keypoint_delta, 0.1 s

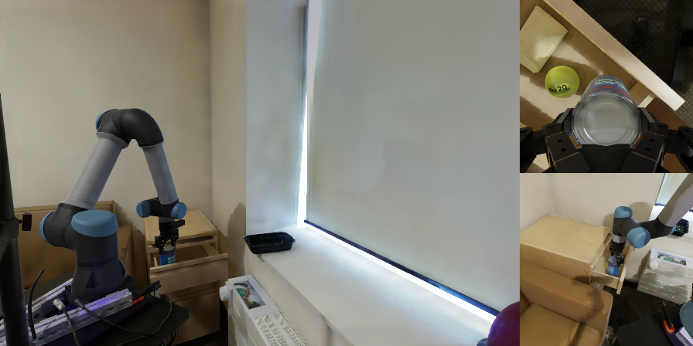R -466 558 1247, 0 100 0, -41 -1 -91, 71. Camera 531, 0 13 99, 100 -1 0

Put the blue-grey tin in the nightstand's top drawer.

R501519500483500464516500538
